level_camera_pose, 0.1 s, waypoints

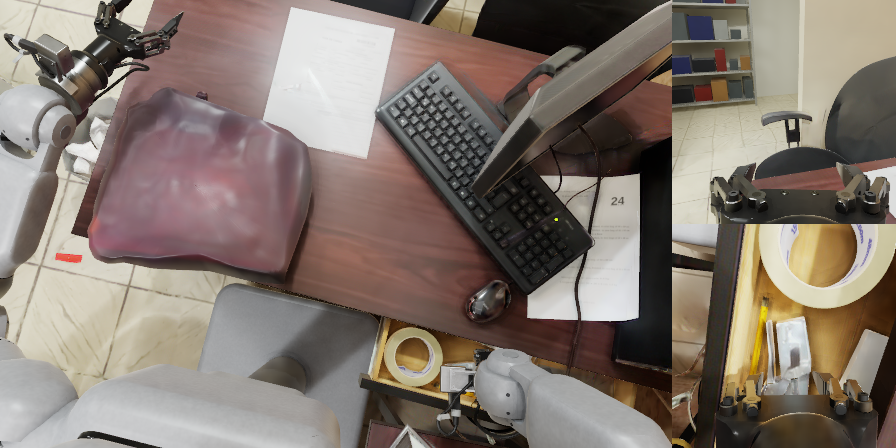R 283 1056 -132, 13 99 -7, 4 7 100, 56. L -305 813 520, 48 30 83, 87 -1 -50, 88. Camera 1135, 0 99 16, 100 0 0
R571764217513599493504507600056 L424703380548530583587499450088

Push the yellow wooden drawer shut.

R571764217513599492504507600054
